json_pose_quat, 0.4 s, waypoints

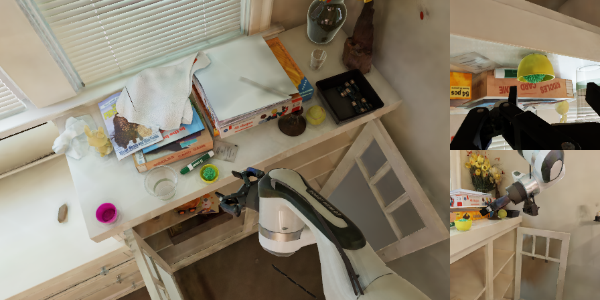R 693 181 69, 65 53 -54, -63 78 0, 77. Camera 353 269 979, 44 -11 -89, -25 -97 -1
{"arm": {"position": [0.693, 0.181, 0.069], "rotation": [0.451, -0.291, 0.829, 0.159], "gripper": 0.077}}

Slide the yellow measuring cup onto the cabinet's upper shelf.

{"arm": {"position": [0.737, 0.205, 0.032], "rotation": [0.452, -0.288, 0.830, 0.154]}}
